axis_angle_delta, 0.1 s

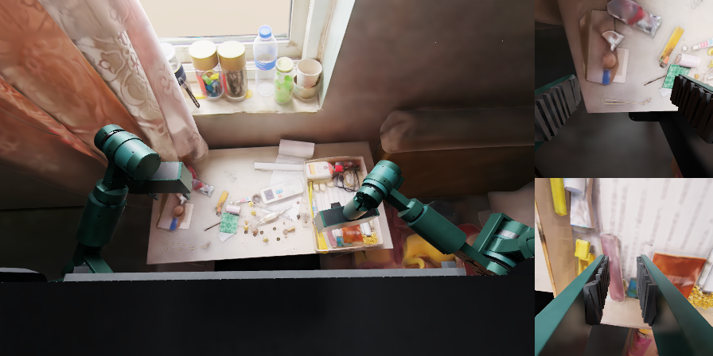R 212 -214 47, -1 1 -100, 20 -98 -1, 23. L 280 261 183, -1 1 -100, 1 -100 -1, 80. Base. Head 0 68. Camera 60 -2 856, 37 0 -93, -1 -100 0

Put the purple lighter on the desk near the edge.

right position: 0.0 -0.1 0.2; rotation: -0.13 0.04 0.99 0.8; gripper: 2.6
left position: 0.0 0.0 0.0
base: 0.0 0.0 0.0
head: 0.0 -0.1
